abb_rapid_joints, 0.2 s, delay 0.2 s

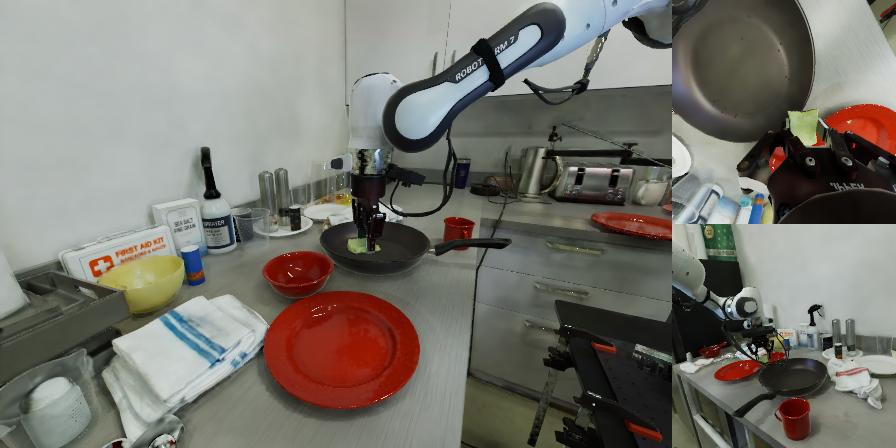R joints -12 21 19 -105 -9 126 -34, 636 59 105, 1 1 -100, -72 70 -1, 45. Camera 419 585 356, 46 -82 -34, -87 -48 -1
MoveAbsJ [-11.9,21.4,19.0,-105.4,-9.2,126.3,-33.8], vmax, fine, tool0;
g_MoveTo 44.7;

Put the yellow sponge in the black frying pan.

MoveAbsJ [-16.5,23.6,17.7,-103.1,-9.3,125.7,-46.7], vmax, fine, tool0;
g_MoveTo 4.4;
